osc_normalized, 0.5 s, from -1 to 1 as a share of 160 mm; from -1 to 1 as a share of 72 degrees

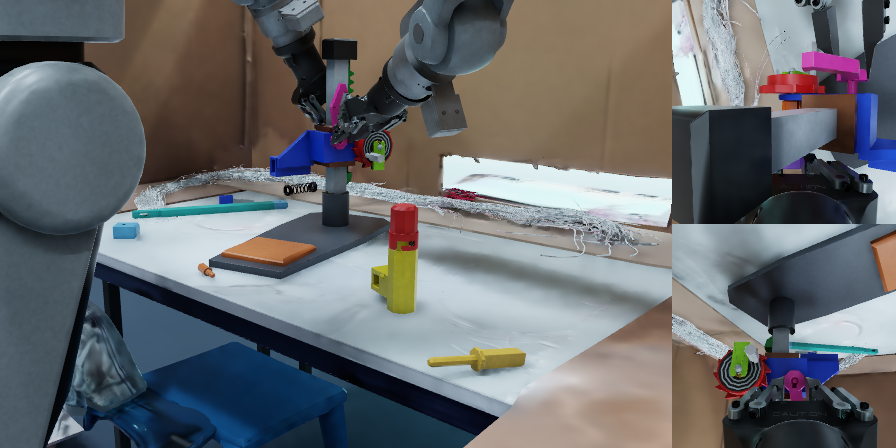R 476 9 150, 25 83 -50, -96 29 0, 24. L 566 78 133, 49 -15 -86, -82 24 -52, 20. Camera -270 -672 272, 71 66 -24, 68 -73 1

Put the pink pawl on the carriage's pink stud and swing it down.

[0.016, 0.051, 0.000, 0.000, 0.000, 0.000, 1.00, 0.000, 0.000, 0.000, 0.000, 0.000, 0.000, 1.00]
